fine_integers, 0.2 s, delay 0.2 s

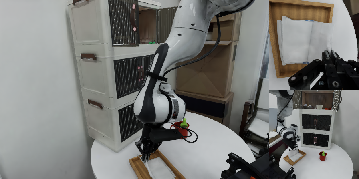R 494 212 102, 3 23 -97, 3 97 23, 9. Camera 14 494 589, 85 -44 -29, -47 -88 -6
49432,21237,10193,544,30938,3562,904

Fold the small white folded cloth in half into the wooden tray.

49345,23414,10333,1045,31094,3665,0
